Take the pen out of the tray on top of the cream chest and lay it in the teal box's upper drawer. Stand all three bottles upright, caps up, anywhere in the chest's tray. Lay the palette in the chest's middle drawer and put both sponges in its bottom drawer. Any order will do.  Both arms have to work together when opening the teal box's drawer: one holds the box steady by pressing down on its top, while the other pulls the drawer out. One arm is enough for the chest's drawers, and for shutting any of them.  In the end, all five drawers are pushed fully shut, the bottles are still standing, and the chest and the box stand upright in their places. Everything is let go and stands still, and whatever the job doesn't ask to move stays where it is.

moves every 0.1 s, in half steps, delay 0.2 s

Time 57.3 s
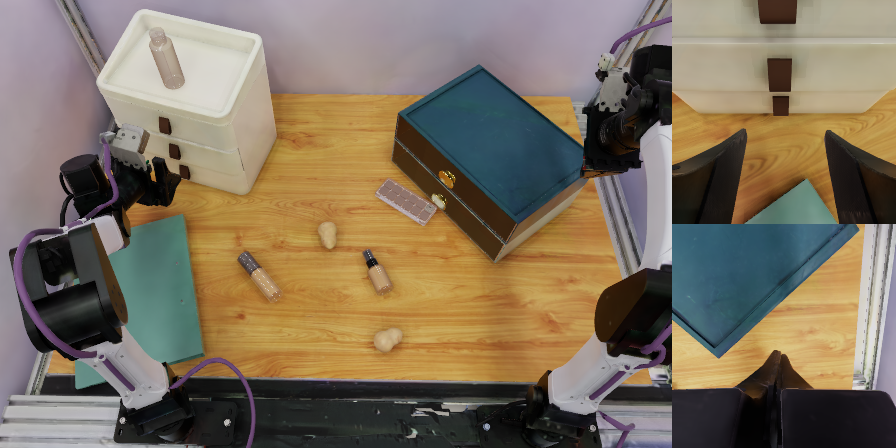C560 R599676379503588547600501493000 L412710405531532589594499467060

hold
hold
hold
hold
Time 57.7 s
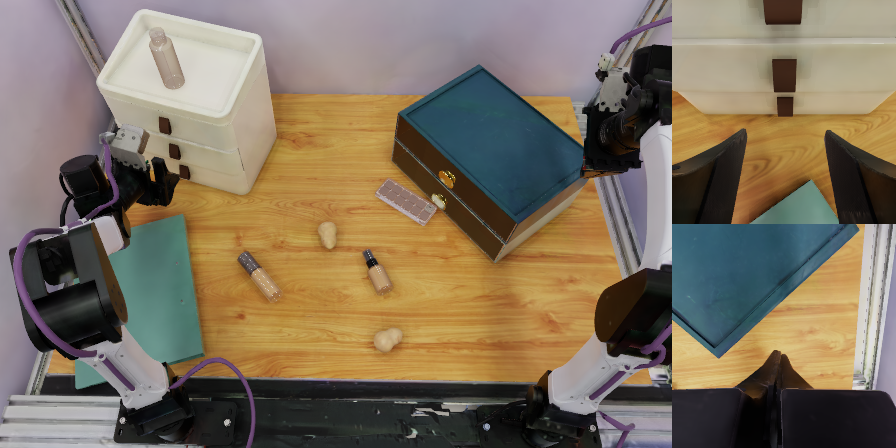C560 R599676379503588547600501493000 L411710405530532590595500468060

L504506514
L508510528
L514514541
L514504553
L520482563510502501500
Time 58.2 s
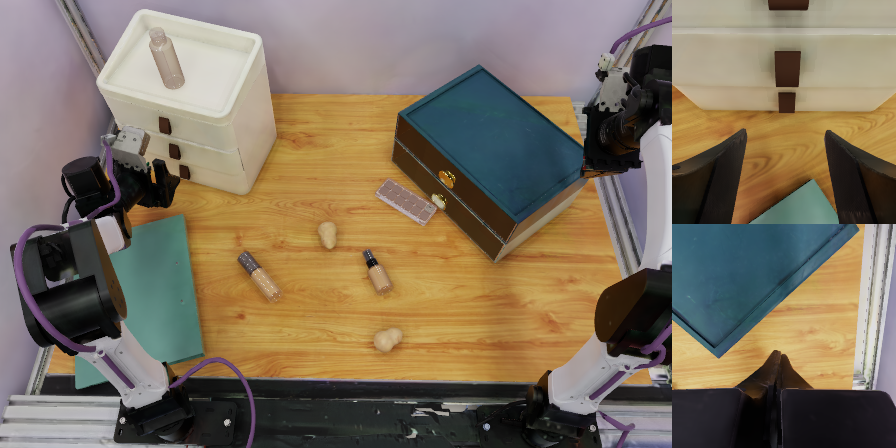C560 R599676379503588547600501493000 L410714405529534589595499469060

L519468566512502500500
L517466558512500500500
L516466552509500499500
L515468540508500497500
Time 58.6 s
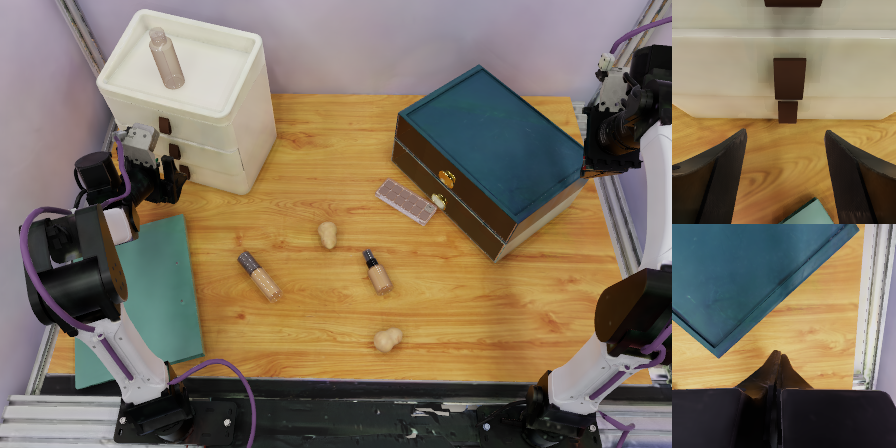C560 R599676379503588547600501493000 L412718411529535589595499469060

L515470535506500499500
L512472528506500499500
L512472523506502499500
L511474521505502497500
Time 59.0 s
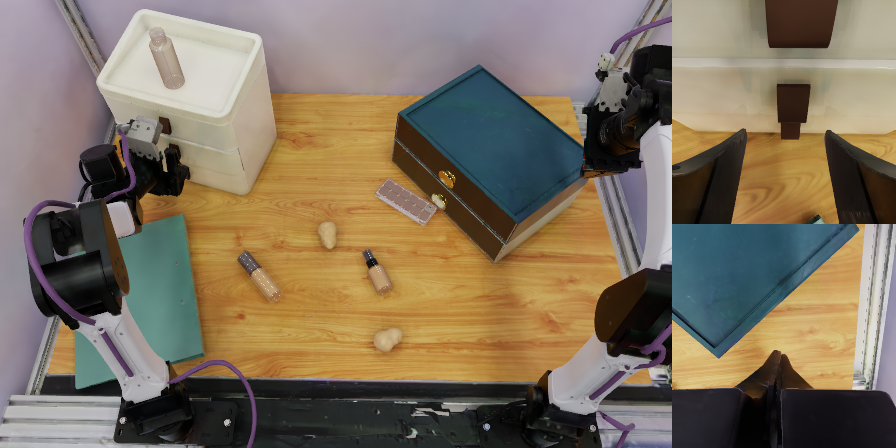C560 R599676379503588547600501493000 L413717415529534590595500469060

L510472520505502497500
L512472519505502497494
L512472519506502499494
L512478516505502497488
L508486509502502499488
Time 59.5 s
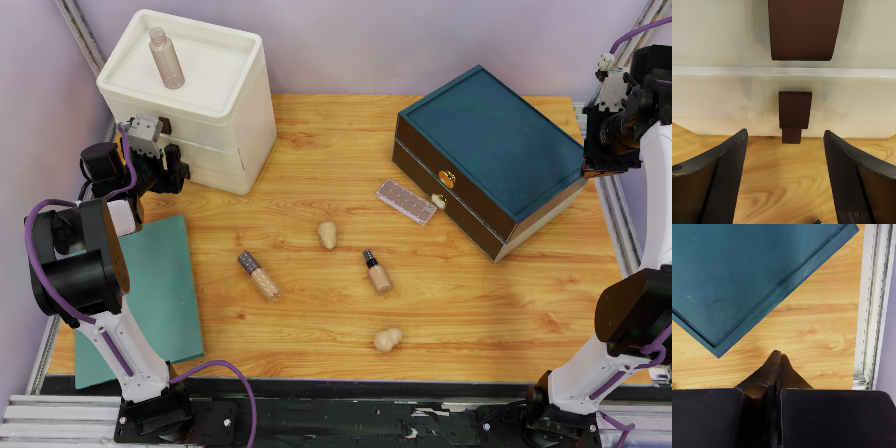C560 R599676379503588547600501493000 L413716416528533590595500470057

L505494504502500499488
L500498500500500500488
L501502497500500500488
L499502498500500500488
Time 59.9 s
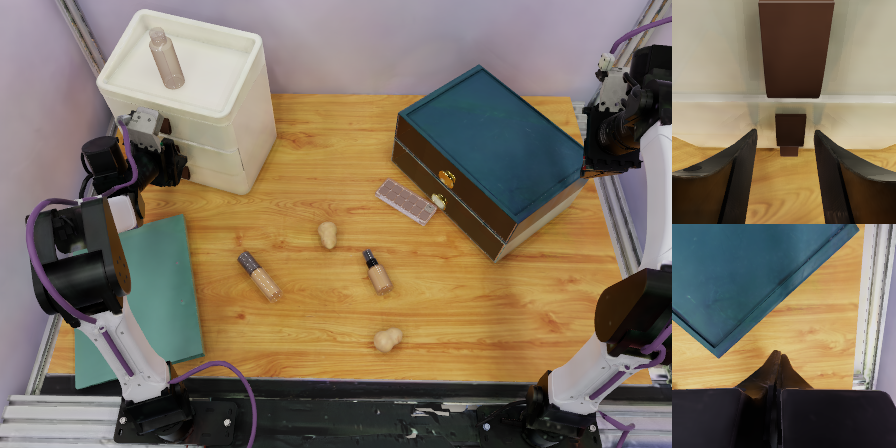C560 R599676379503588547600501493000 L414713418529531590595500469041

L501502497500500500488
L501502497500500500488
L501502497500500500488
L496502498498500501488
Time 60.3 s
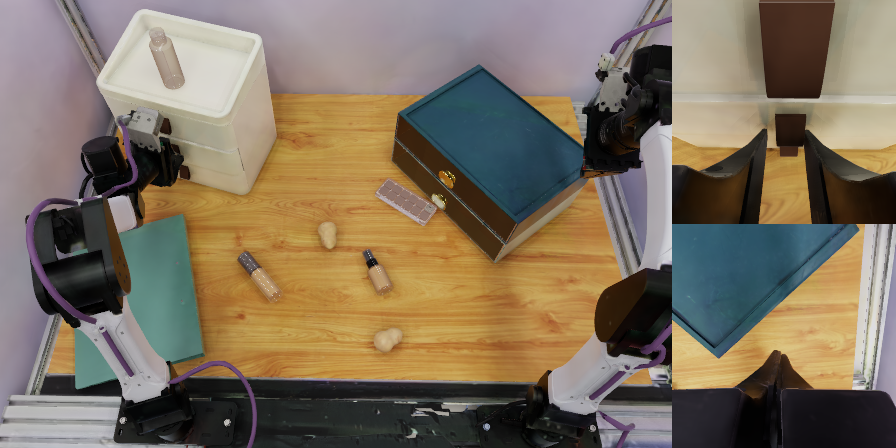C560 R599676379503588547600501493000 L414713418530531590595500469025

L494502499498498501489
L494502499498498501494
L494502499498498501494
L486502473498498501494
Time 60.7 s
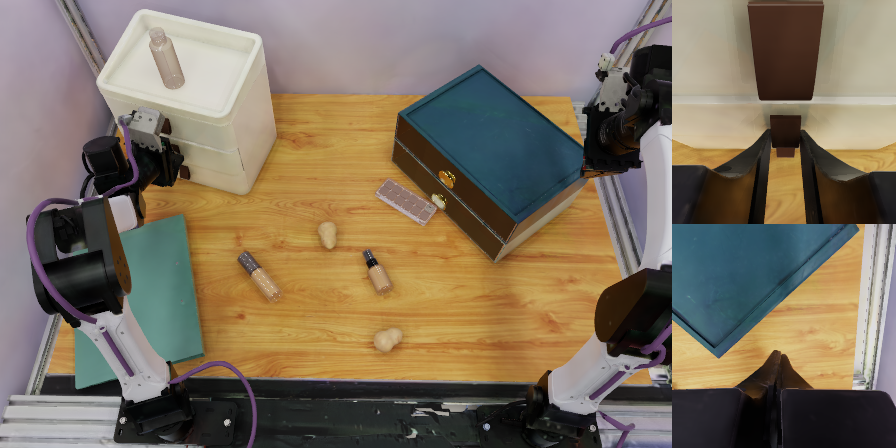C560 R599676379503588547600501493000 L415713418530531590595500468020

L479502447498498501504
L476504423
L470504406
L469504404
